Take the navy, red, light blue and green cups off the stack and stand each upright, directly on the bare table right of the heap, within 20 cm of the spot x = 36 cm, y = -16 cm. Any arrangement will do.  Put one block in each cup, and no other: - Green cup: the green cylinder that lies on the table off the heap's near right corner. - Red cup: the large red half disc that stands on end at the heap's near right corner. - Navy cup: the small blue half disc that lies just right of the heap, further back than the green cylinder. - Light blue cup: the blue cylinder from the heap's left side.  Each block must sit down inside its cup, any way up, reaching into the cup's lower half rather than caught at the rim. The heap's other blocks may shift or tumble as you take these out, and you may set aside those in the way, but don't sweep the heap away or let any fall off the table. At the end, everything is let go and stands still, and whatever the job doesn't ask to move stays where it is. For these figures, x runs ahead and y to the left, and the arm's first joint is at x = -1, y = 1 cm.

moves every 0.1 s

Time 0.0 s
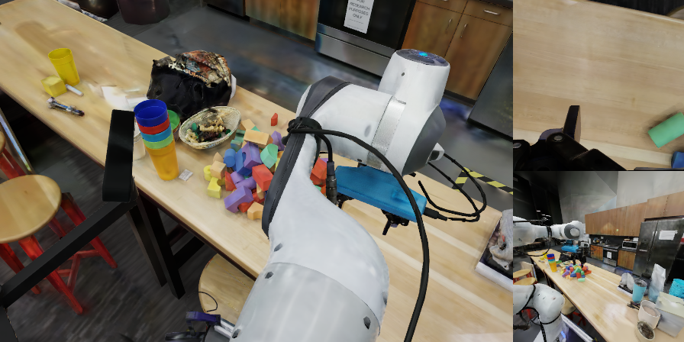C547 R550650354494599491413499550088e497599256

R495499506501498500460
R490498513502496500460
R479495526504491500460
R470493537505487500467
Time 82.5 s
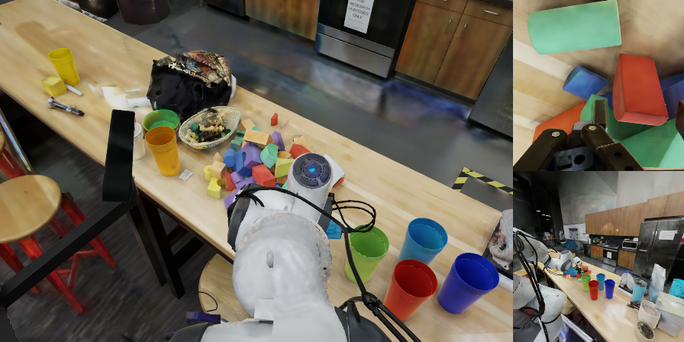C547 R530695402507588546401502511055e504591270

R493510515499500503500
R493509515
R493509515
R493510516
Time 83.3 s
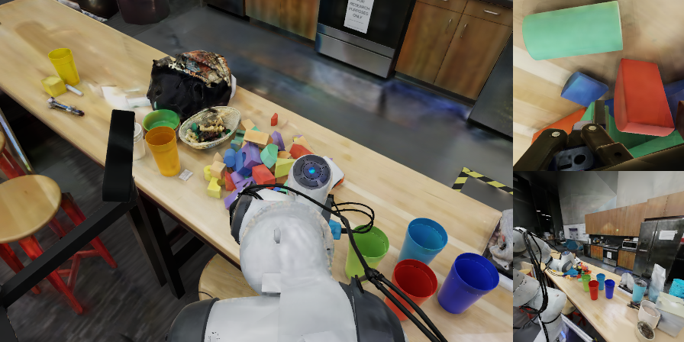C547 R531698404507589546401502512055e505589276

R492503511
R492503511
R494503510
R496503508
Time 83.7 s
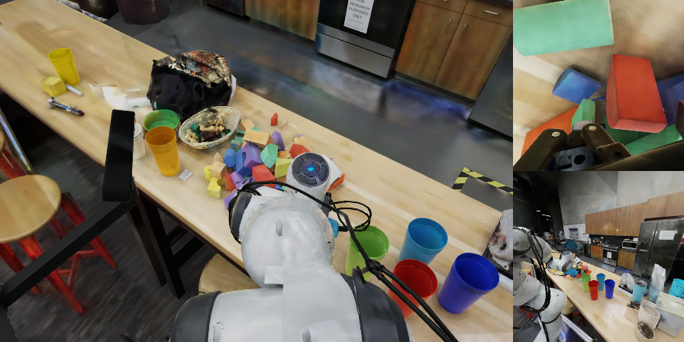C547 R529699406505589546401500511055e506588277

R499502505
hold
hold
R501499498
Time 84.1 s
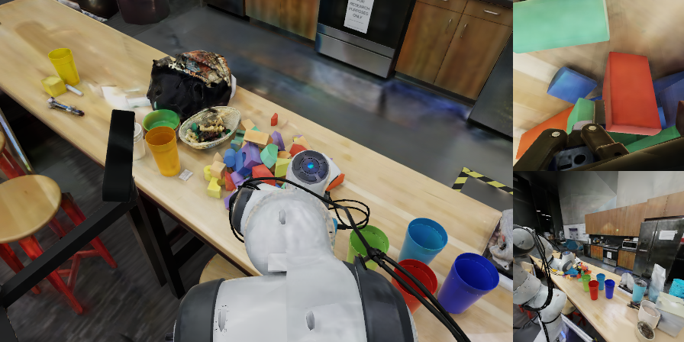C547 R528699407505589545401499511055e507588280

R501498497
R501498498
R501498498
R501498498
R501498498
R501498498
R500498498
R500498498
R500498498
R500498497
R500499497
R500500497
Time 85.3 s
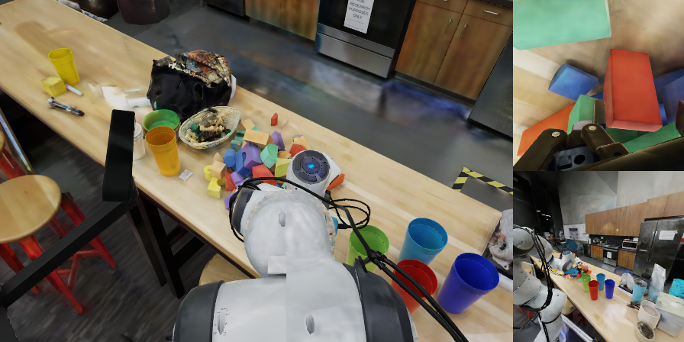C547 R529699407505589546401500511055e507588279

R500501497
R500502497
R499501498
R499501499500500500460
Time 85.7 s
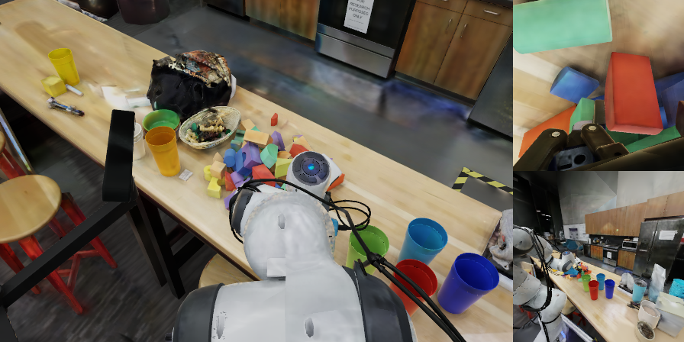C547 R529699407505589546401500511054e507588279

R499500500500499500460
R499500500500499500460
R499500501500500500465
R500500501500500500482
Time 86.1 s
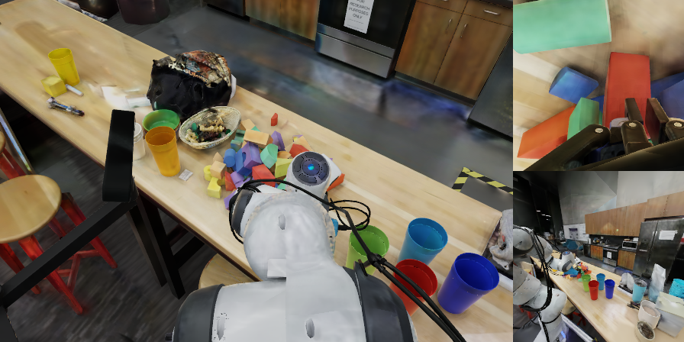C547 R529699407505589546401500511006e507588279

R500500501500500500488
hold
hold
hold
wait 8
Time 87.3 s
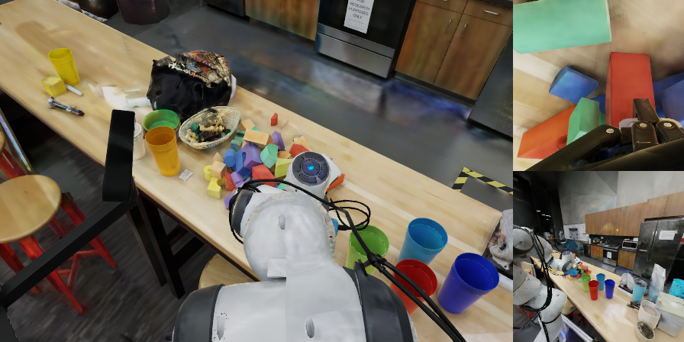C547 R529699407505589546401500511000e507588278

R500495498500500500540
R499490495500500500540
R499483492500500500540
R499477488500501500534
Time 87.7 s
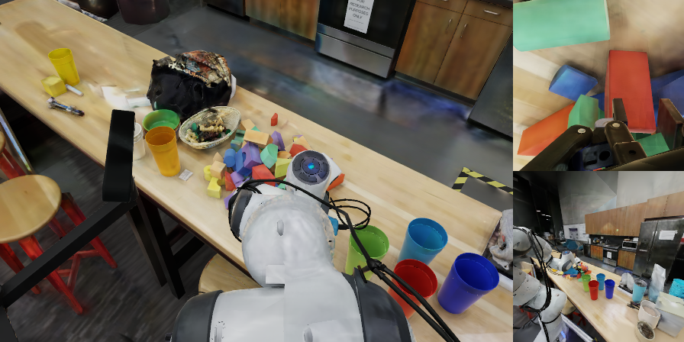C547 R528697406505589546401500511036e506589276

R500470486499502500520
R501466484498504500507
R503468486498505500500
R505472488498505499500
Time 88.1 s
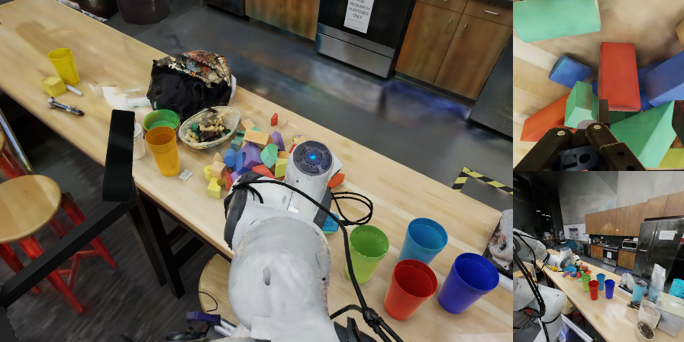C547 R526688403503589545401498511050e503592266

R506482492498504498500
R507492495498504498500
R508498497498504498500
R508500498497503498500
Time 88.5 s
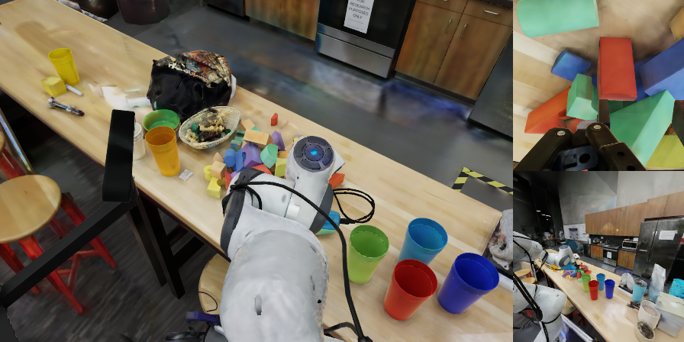C547 R526685401503589545401497512050e501594262

R508501498497503497500
R508500498498503497500
R506500500498502498500
R503499500
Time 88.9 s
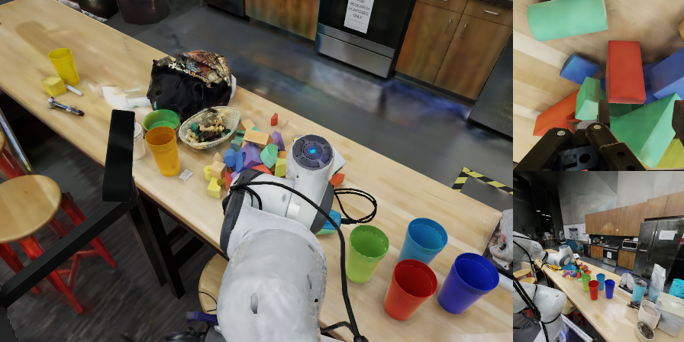C547 R528685401506590544401500514050e500594262

hold
hold
hold
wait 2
R499508501497501501500
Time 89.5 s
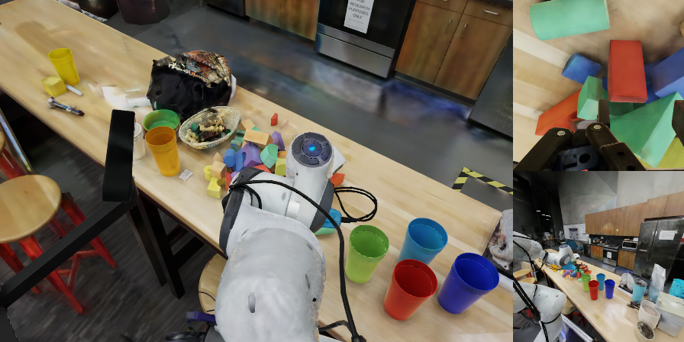C547 R528685401506590543401500514050e500594263

R499514501495502501500
R499523503491502502500
R500530505488503502500
R500532508487503503500
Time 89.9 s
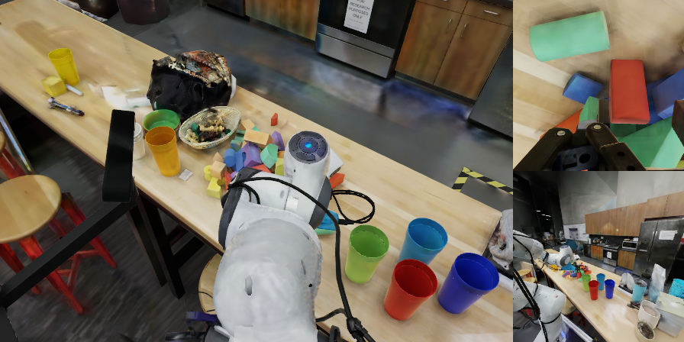C547 R528690399507593535401501517050e500593267

R500532510487503504500
R499530511491502503500
R499528510494501503500
R499526511497500502500
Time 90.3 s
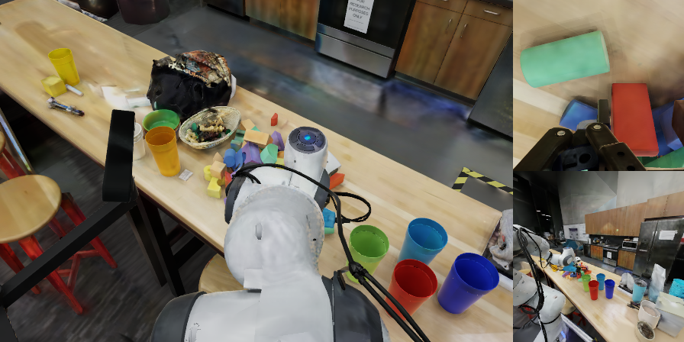C547 R528698400505596526402500519050e502589278

R500524512
R502518515
R502513517
R503508520
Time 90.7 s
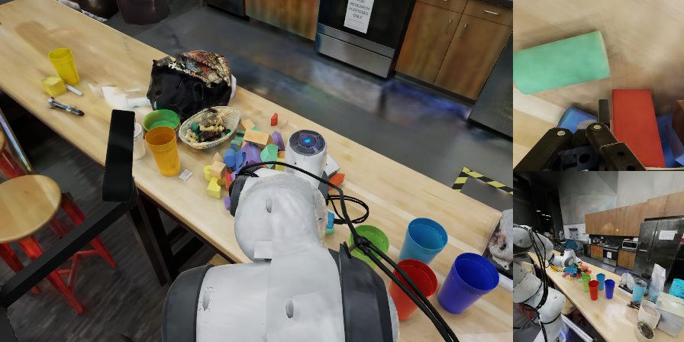C547 R528703403505597525402500519050e504588284

R503505520
R502504517
R502504516
R502504515
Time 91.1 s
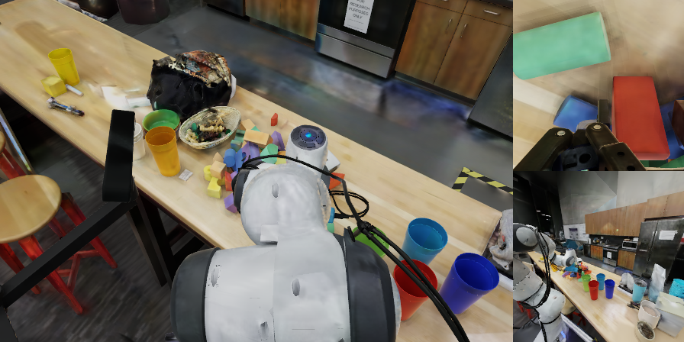C547 R529703406505597525402500519050e505587288

R501505513
R501505513
R501505514
R501505513
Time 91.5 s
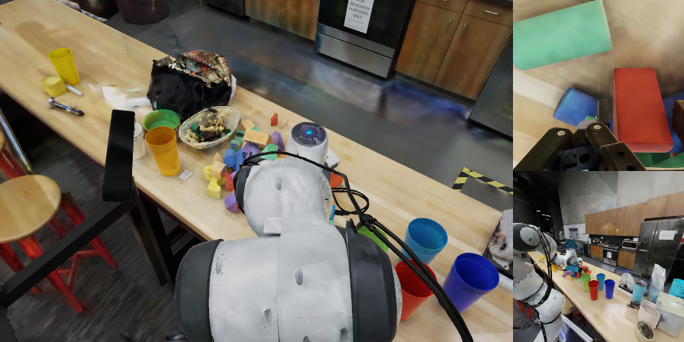C547 R530703408505597525402500519050e506587290

R500505511
R499505509
R499505507
R498505507
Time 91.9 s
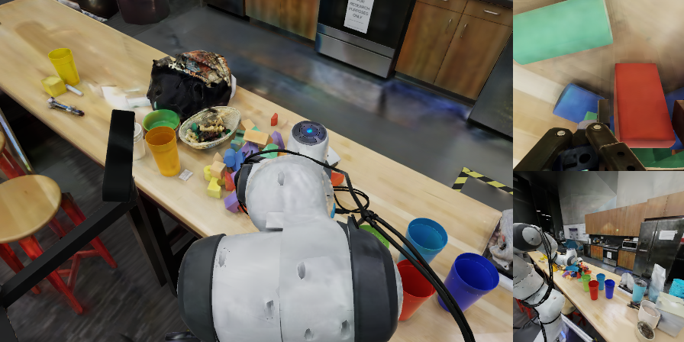C547 R530703410505597525402500519050e506586292

R498505506
R499504504
R499502502
hold
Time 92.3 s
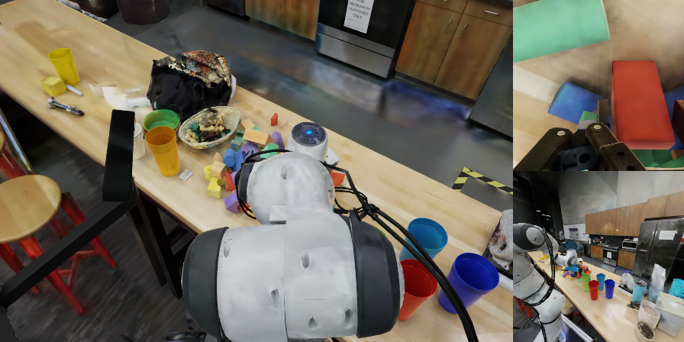C547 R530704411505597525402500519050e507586293

hold
hold
R501499499
R501499498
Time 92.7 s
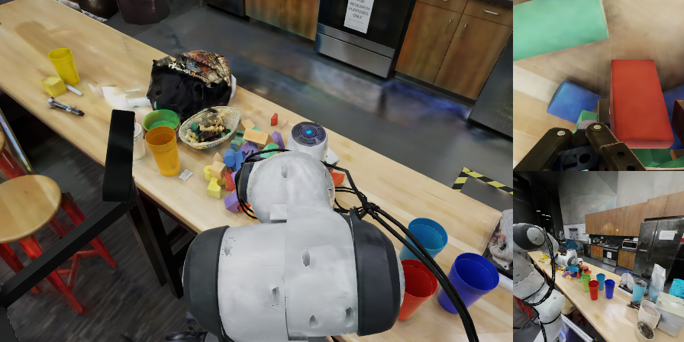C547 R530704411505597526402500519050e507586294

R501499498
R501499498
R501499498
R501499498
R501499498
R501499498
R501499498
R501499498
R501499498
R501499498
R501499498
R501499498
R500499498
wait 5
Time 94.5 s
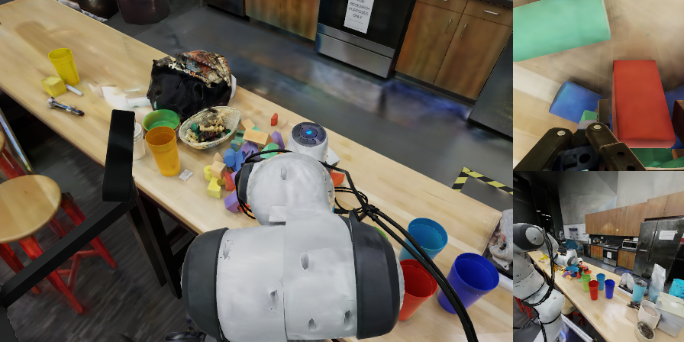C547 R530704411505597526402500519050e507586293

hold
hold
hold
R499500501500500500460
R499500501500500500460
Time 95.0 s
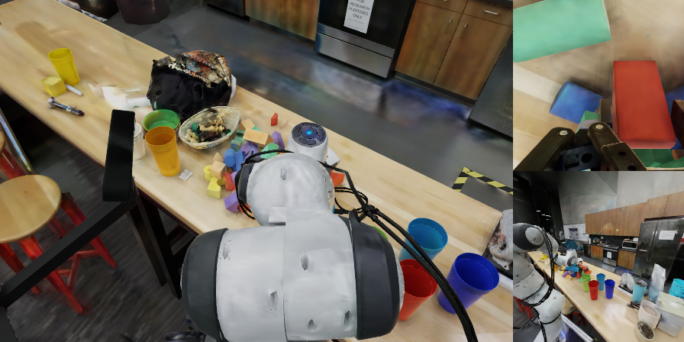C547 R530704411505597526402500519042e507586293

R499500501500500500460
R499500501499500500464
R499500501499500500464
R499500501499500500464
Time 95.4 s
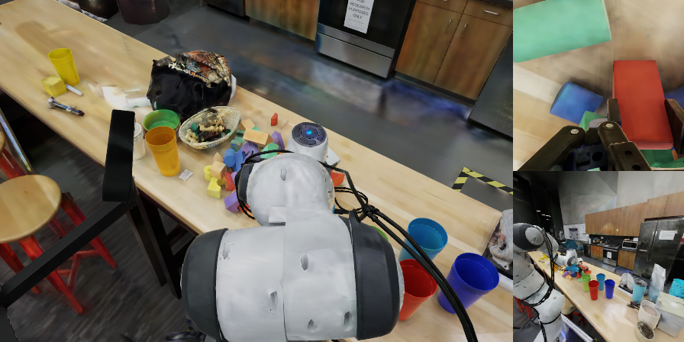C547 R530704411505597526402500519037e507586293

hold
hold
hold
hold
hold
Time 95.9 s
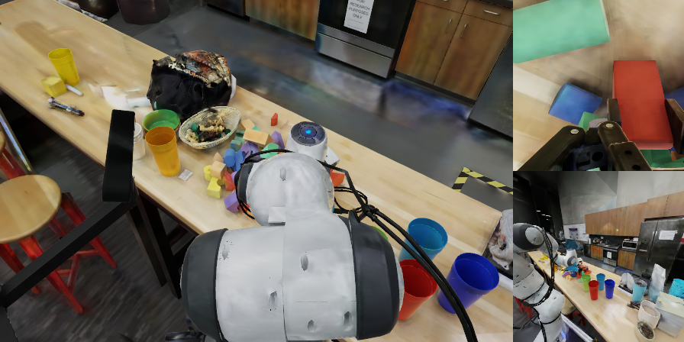C547 R529704411505597525402500519037e507586293

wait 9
R500498497
R499496493
R497489487
R496482482
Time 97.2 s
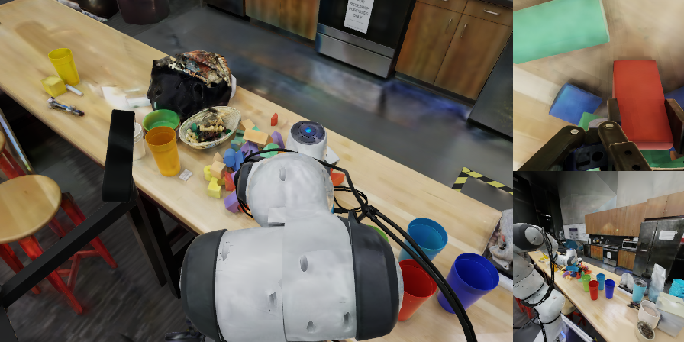C547 R529703410505597524402500519037e506586292

R496471482
R496463482
R495449484
R494439485
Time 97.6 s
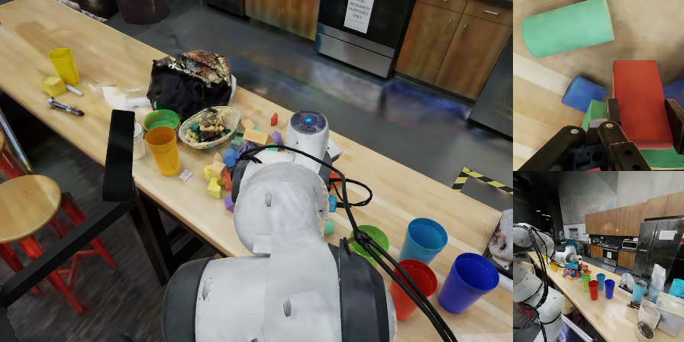C547 R530693407507597523402502520037e503588283

R497429481503499502490
R500425477503498502490
R508433468501493502490
R515442461500487502490
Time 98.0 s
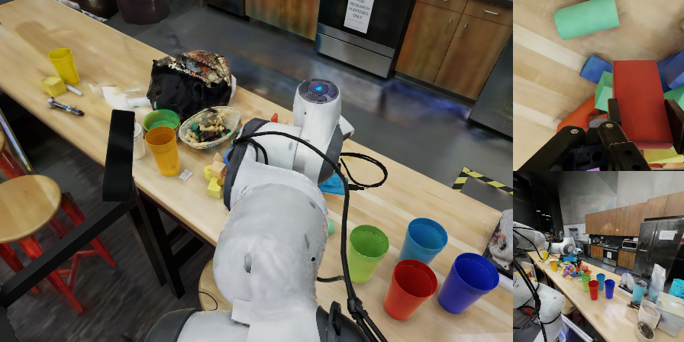C547 R532675402507597523402502521037e499591272

R529459449498480501490
R539471441497475501490
R545483434496473502490
R546489432496472502490
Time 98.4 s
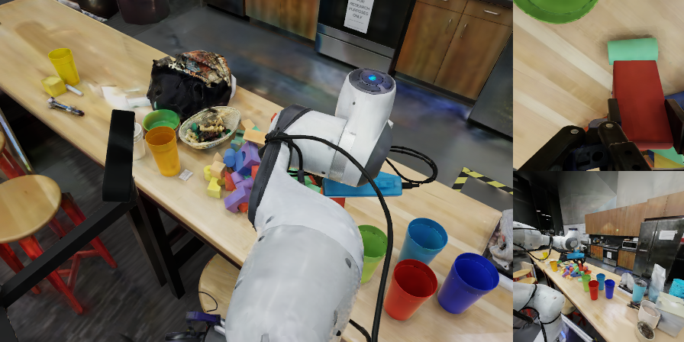C547 R548662383503598518400503500037e499596260

R545492433496471502490
R544493434496471502490
R542495437497472502490
R541496440497472502490
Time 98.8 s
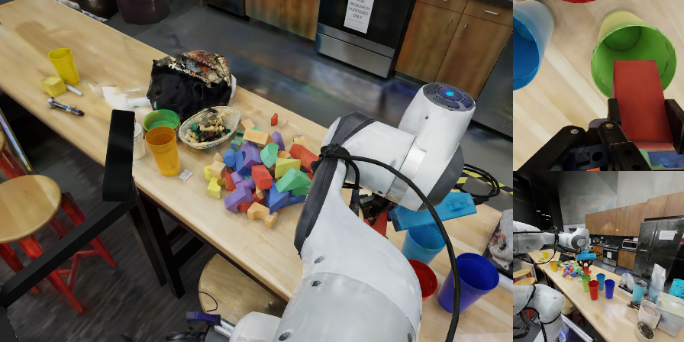C547 R566660362499599511403502474037e501599254

R537500447499479502490
R533504453501486502490
R526507462502491502490
R520509468502493502490
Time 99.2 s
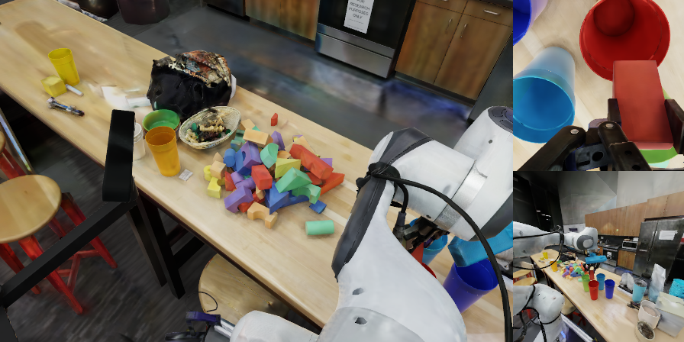C547 R580661347497600508406500465037e502600251

R512508478502493501490
R507507485503493501490
R500505493503494501490
R495503498503494501490
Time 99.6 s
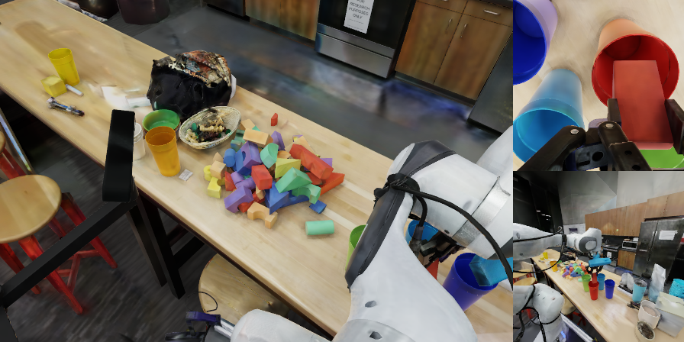C547 R585662341497600508406500465037e502601250

R492502502503494501490
R491502503503494501490
R491502503503494501490
R491502503503494501490
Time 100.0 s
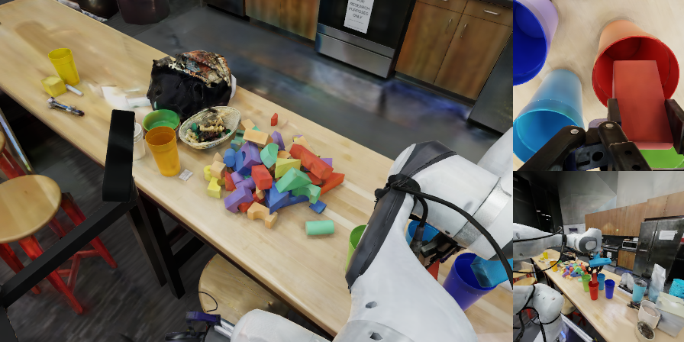C547 R585662341497600508407500463037e501601250

R491502503503495501490
R492503504503496501490
R493503504503498502490
R495502504
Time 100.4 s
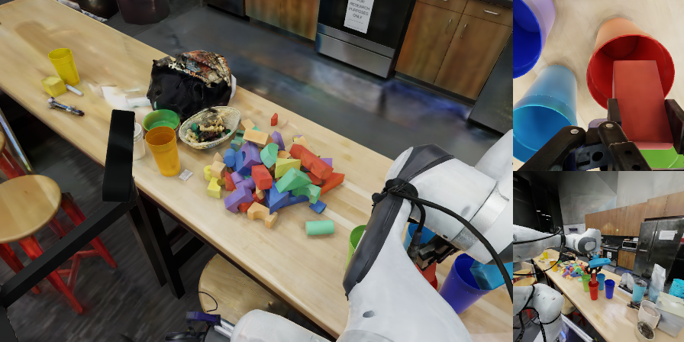C547 R583663340496600509408500460037e501602249

R497501504
R499500504
R500500504
R501500503
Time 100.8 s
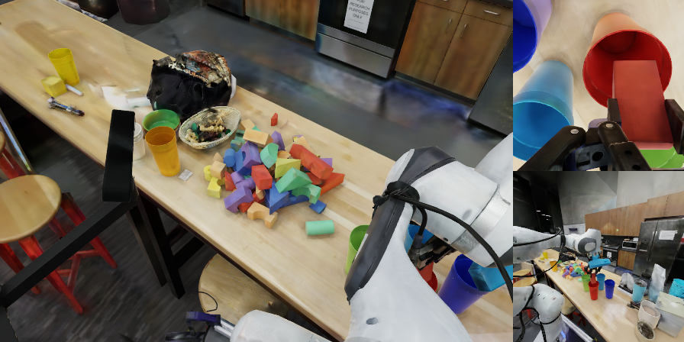C547 R582663341495599510409500459037e502603248

R501500502
R502500502
R502500501
R502500501
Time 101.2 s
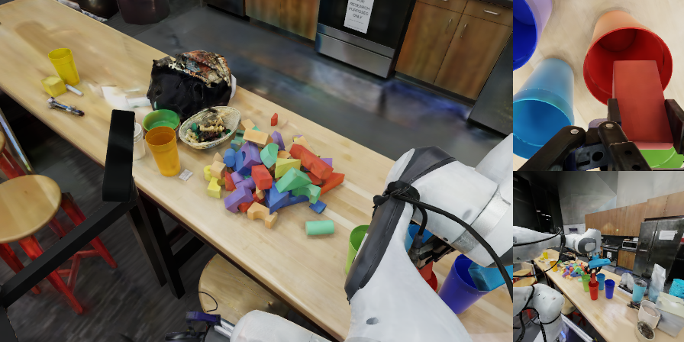C547 R582663341495599511409500460037e502603248

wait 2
R502509499
R503517497499500500490
R503531497
R503540496
R503534495
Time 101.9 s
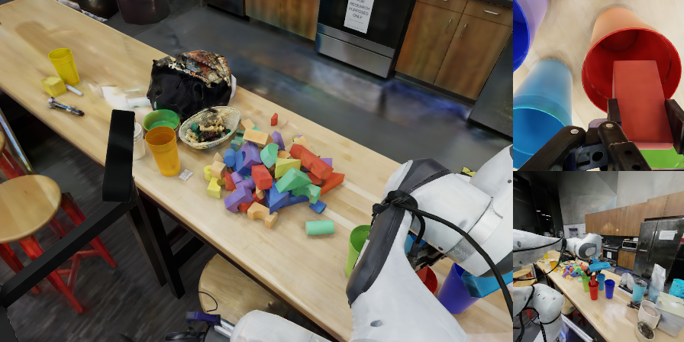C547 R581670342493599513408499460037e502603247

R505533493497500498490
R507529492496500497490
R508528491496500497490
R508522491496499497490
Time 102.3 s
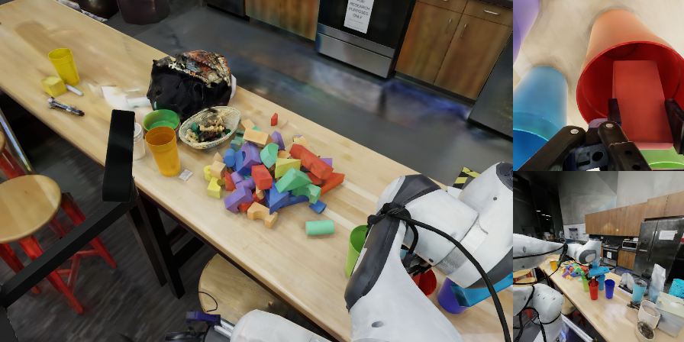C547 R581678343493599513408499460037e502603247

R508520491496499497490
R508517492497499497490
R508516492497499497490
R508515491497499497490
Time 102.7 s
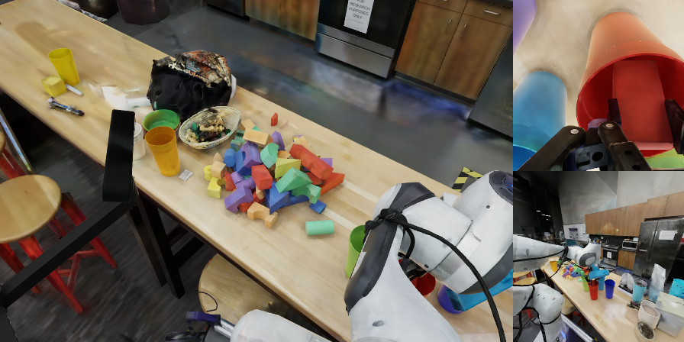C547 R581682343493599513408499461037e502603248

R508514491496499497490
R508514491496499497490
R508514491496499497490
R508513491496499497490
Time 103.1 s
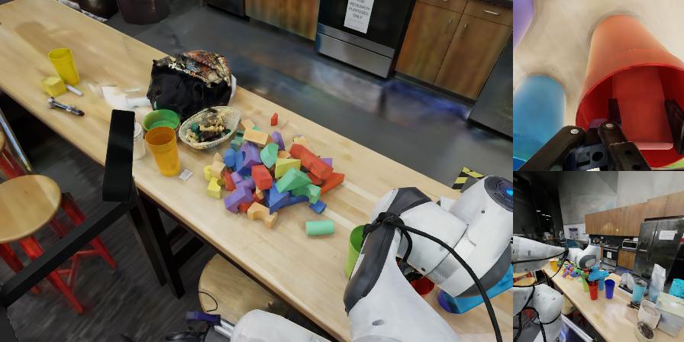C547 R581685343494599513408499461037e502602248

R508510491496499498490
R508507491497499498490
R509505491497499497490
R508505491497499497490
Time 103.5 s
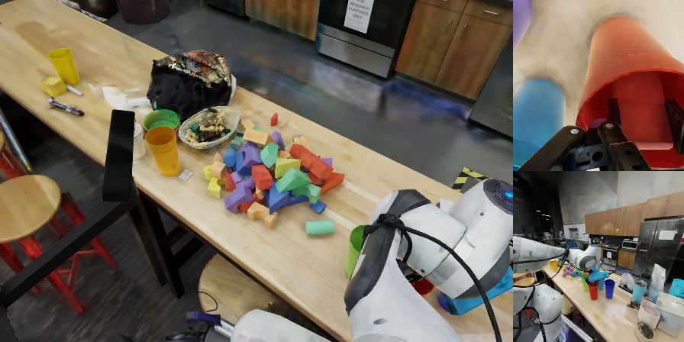C547 R581686343494599513408499461037e503602248

R508504491497499497514
R506504493497499498510
R504503495498499499510
R503502498
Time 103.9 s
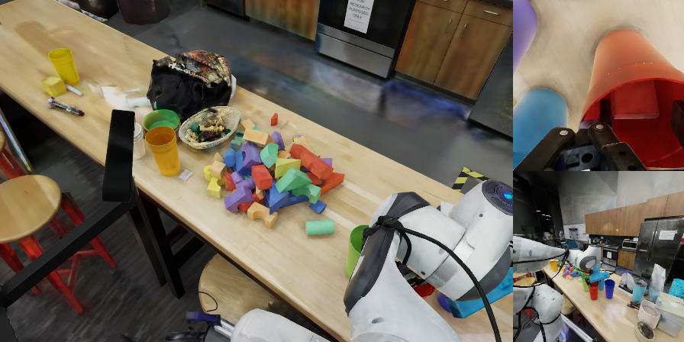C547 R583687341495599510408500460047e502602249

R501501499
hold
hold
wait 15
R500489500
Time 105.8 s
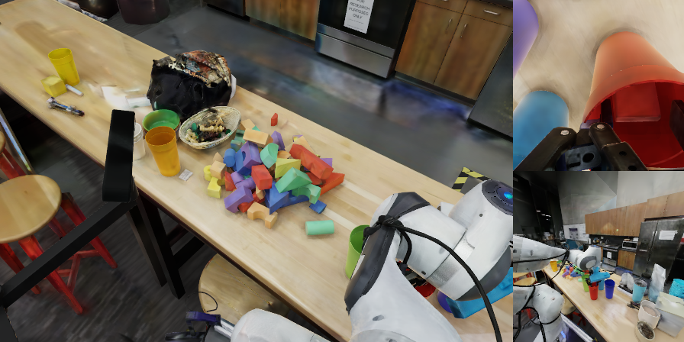C547 R583687341496599510408500460046e502601249

R500480500
R499465500
R497454500
R493451504
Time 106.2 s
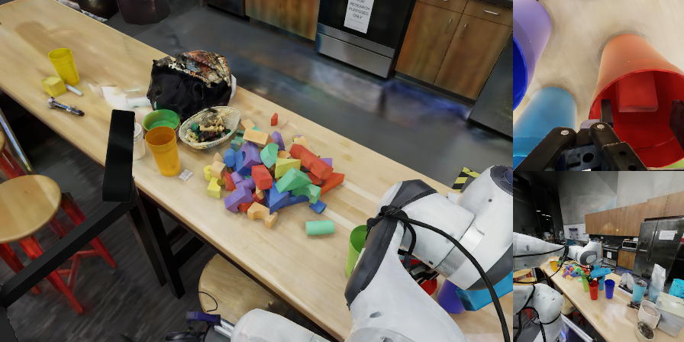C547 R585679340498600508408501460046e502602250

R490453508502500502500
R487466512501503504513
R486477515500505505513
R485486518497512507512
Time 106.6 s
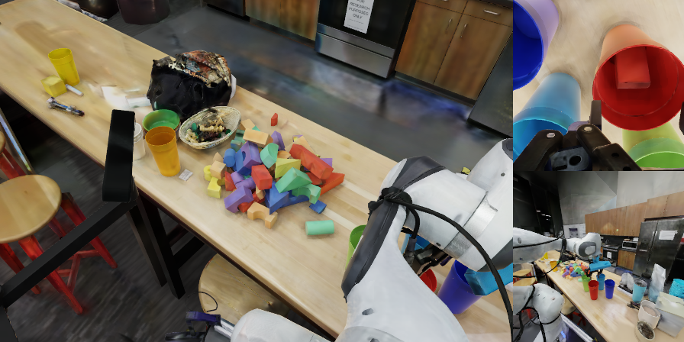C547 R584668341498600508408502462059e501601250

R485490521494517509500
R485494529490524511500
R485496536486529512500
R485499543483533514500
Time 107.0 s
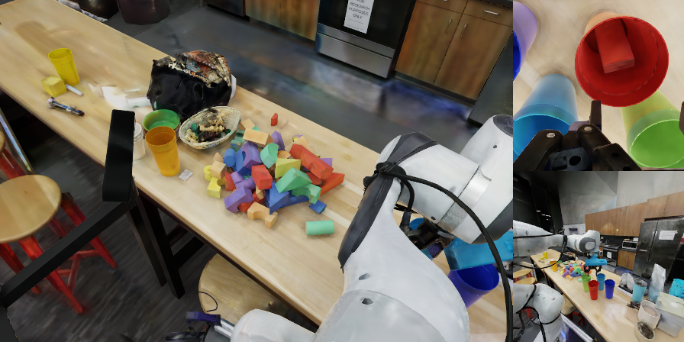C547 R579665346493600502401493484059e503597256

R485501546482535515500
R486502548481536515500
R487502547481537515500
R487501547481537515500
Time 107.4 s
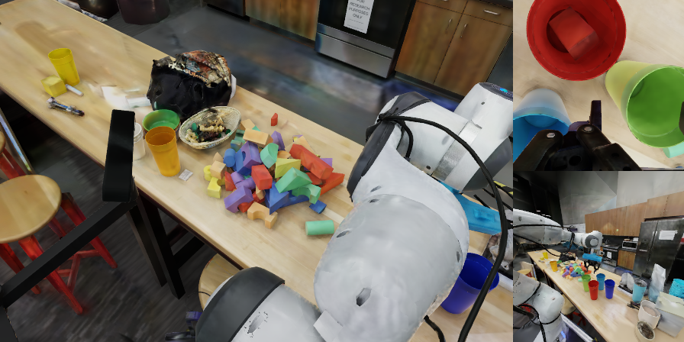C547 R574666358479597489404482522059e510589274

R487499546482538514500
R487499546482538514500
R487498545482538514500
R487498545482537514500
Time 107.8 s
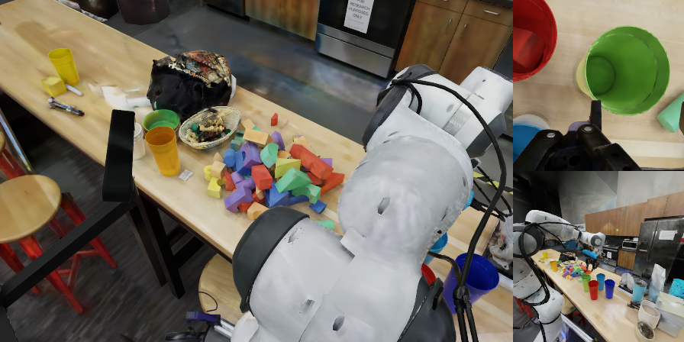C547 R569666370463592484422479559059e518586290

R487498545482537514500
R487500545482537513500
R487501544482537513500
R489503539483535513500
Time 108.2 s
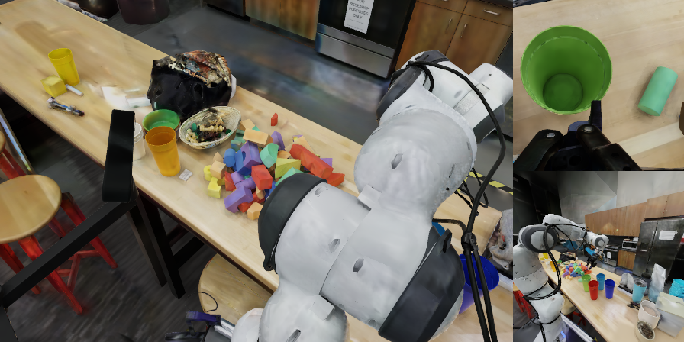C547 R565666382448584486451484586059e525586302

R490505534484534512500
R492506528485530511500
R493506524487527510500
R494505519489522509500
